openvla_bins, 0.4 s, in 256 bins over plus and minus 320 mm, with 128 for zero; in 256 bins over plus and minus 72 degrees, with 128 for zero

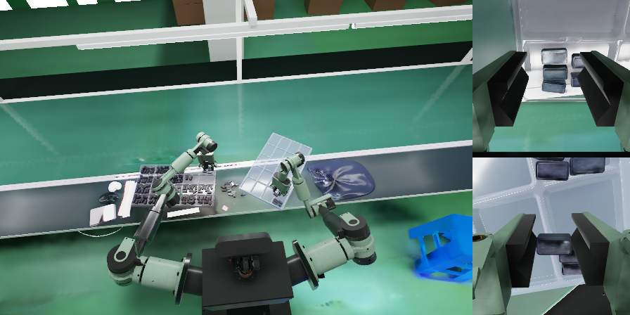R 242 200 1428, 4 48 88, 75 56 -34, 25. L -170 68 1517, 2 51 86, -100 0 3, 36. Camera 1361, -3 -56 -83

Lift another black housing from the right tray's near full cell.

108 106 141 126 134 139 69 128 128 128 128 128 128 130
